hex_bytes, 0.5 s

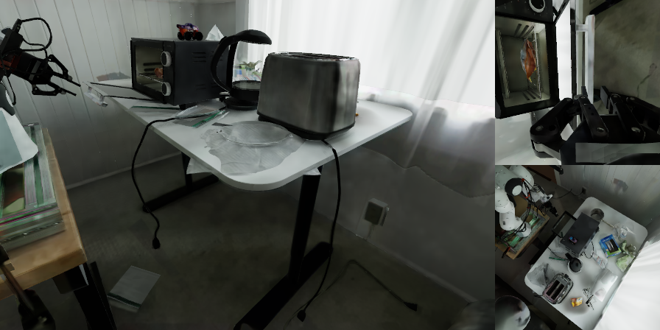R -562 175 808, 70 58 41, -44 81 -39, 29. Camera 236, 1 49 87, 100 -2 0

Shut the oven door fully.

8057FD961800800800AB5
